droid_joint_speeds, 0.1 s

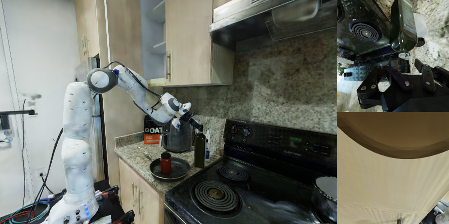R joints -3 7 -10 -117 -55 165 65, 706 -141 280, 64 -37 -68, 49 87 -1, 66. Camera -36 -738 541, 61 78 -15, 79 -62 -1

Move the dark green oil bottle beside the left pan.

[0.00, 0.03, -0.01, 0.01, -0.02, 0.01, 0.02, 0.24]
